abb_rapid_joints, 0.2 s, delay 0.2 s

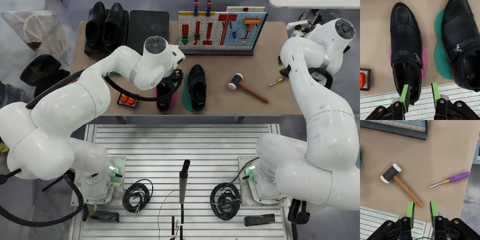R joints -17 -46 6 -151 19 122 -30, 390 -435 255, 32 13 -94, 25 -97 -5, 25. L joints -15 -21 -31 -140 -9 132 -36, 339 56 169, 17 -9 -98, -6 -99 8, 36. Camera -262 12 1175, 39 0 -92, 0 -100 0
T_ROB_R: MoveAbsJ [-17.0,-45.8,5.8,-151.1,18.7,121.9,-29.6], vmax, fine, tool0;
T_ROB_R: g_MoveTo 24.6;
T_ROB_L: MoveAbsJ [-14.9,-21.3,-31.1,-139.7,-8.7,132.1,-35.9], vmax, fine, tool0;
T_ROB_L: g_MoveTo 35.9;

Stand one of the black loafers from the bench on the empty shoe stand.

T_ROB_R: MoveAbsJ [-21.0,-48.9,5.8,-150.7,12.4,113.0,-27.0], vmax, fine, tool0;
T_ROB_R: g_MoveTo 24.2;
T_ROB_L: MoveAbsJ [-13.4,-13.2,-37.3,-133.8,-3.6,133.9,-45.5], vmax, fine, tool0;
T_ROB_L: g_MoveTo 35.7;
